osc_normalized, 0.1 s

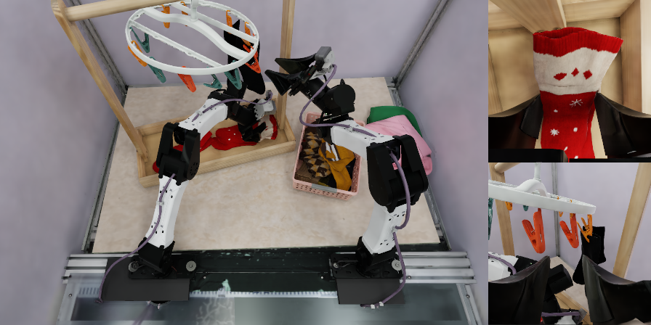R 466 -44 365, 48 75 46, 84 -55 1, 48. L 480 10 38, 11 -67 -74, -99 -16 0, 72. Camera -158 16 955, 48 4 -88, 0 -100 -4

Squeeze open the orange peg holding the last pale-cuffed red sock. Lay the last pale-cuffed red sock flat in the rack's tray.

[-0.048, -0.044, -0.023, -0.037, 0.086, -0.062, -0.44, 0.000, 0.000, 0.000, 0.000, 0.000, 0.000, -1.00]
